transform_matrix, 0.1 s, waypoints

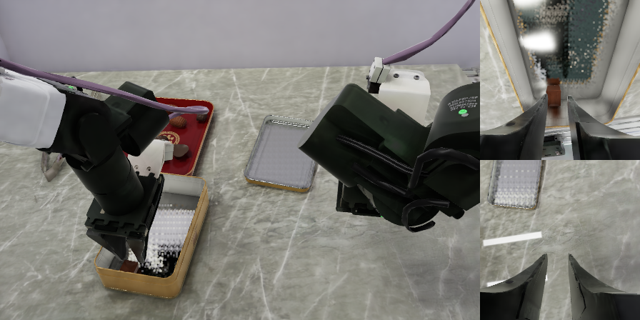R 214 -139 138, 81 -12 -58, -15 -99 1, 27. L 193 175 42, 18 -6 -98, -20 -98 3, 29. Camera -138 12 516, 73 2 -68, 0 -100 -2
right matrix: 0.574 -0.147 0.806 0.214 -0.078 -0.989 -0.125 -0.139 0.815 0.009 -0.579 0.138; gripper: 0.027
left matrix: 0.964 -0.195 0.178 0.193 -0.187 -0.980 -0.063 0.175 0.187 0.027 -0.982 0.042; gripper: 0.029

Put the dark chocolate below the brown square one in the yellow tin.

right matrix: 0.571 -0.152 0.807 0.215 -0.084 -0.988 -0.126 -0.138 0.817 0.004 -0.577 0.139; gripper: 0.026
left matrix: 0.879 -0.242 0.411 0.189 -0.159 -0.961 -0.227 0.179 0.450 0.134 -0.883 0.101; gripper: 0.030
